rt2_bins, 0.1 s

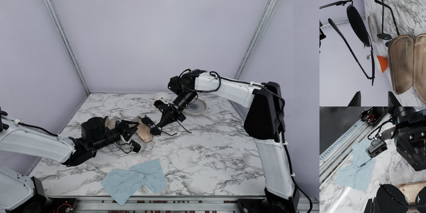R 250 -14 185, -49 65 -58, 83 55 -8, 2. L 286 108 129, 65 -72 -23, -1 29 -96, 35. Camera -94 0 571, 77 -1 -64, 0 -100 1

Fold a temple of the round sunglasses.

0 128 128 128 128 128 128 255 131 125 127 128 129 130 159
